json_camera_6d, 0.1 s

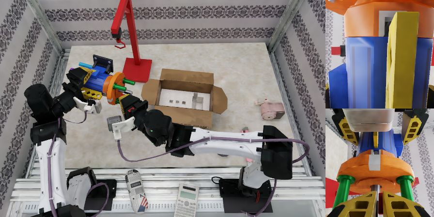R -129 -29 736, -68 -62 40, 7 -60 -80, 5. L -240 -90 774, 59 -63 51, -5 60 80, 86. Camera 956, -2 -49 -87
{"right": {"position": [-0.129, -0.029, 0.736], "rotation": [-0.731, 0.512, -0.450, 0.071, -0.599, -0.798], "gripper": 0.005}, "left": {"position": [-0.240, -0.090, 0.774], "rotation": [0.809, 0.491, -0.322, -0.046, 0.600, 0.799], "gripper": 0.086}}

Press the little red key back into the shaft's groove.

{"right": {"position": [-0.126, -0.032, 0.750], "rotation": [-0.731, 0.518, -0.445, 0.060, -0.600, -0.798], "gripper": 0.000}, "left": {"position": [-0.240, -0.090, 0.775], "rotation": [0.809, 0.491, -0.323, -0.045, 0.599, 0.799], "gripper": 0.046}}
